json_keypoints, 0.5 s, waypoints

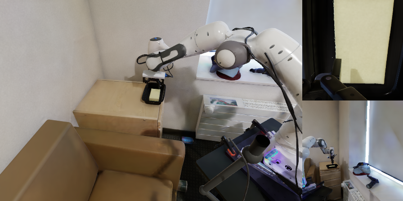R 741 228 68, 4 1 -100, 62 79 4, 79. Camera -91 704 776, 66 -37 -65, -48 -88 0
{"arm": {"points": [736.4, 226.2, 188.3, 710.5, 188.7, 66.7, 771.9, 266.8, 70.2]}}

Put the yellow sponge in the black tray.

{"arm": {"points": [723.1, 221.0, 255.4, 692.4, 181.5, 135.5, 754.0, 259.6, 135.3]}}
